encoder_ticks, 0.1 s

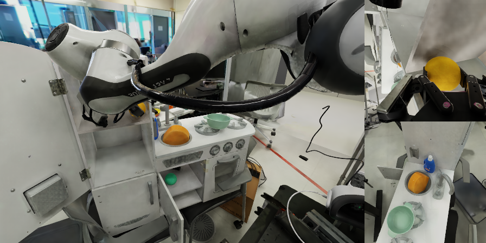R joints 17 48 14 -59 -57 103 134, 788 172 191, 38 -59 -71, 91 9 41, 56. Camera 216 425 426, 69 -58 -43, -64 -77 0
2239,2595,2203,1371,1404,3217,3574,56

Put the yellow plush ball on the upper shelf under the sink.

2283,2598,2211,1404,1407,3164,3583,16
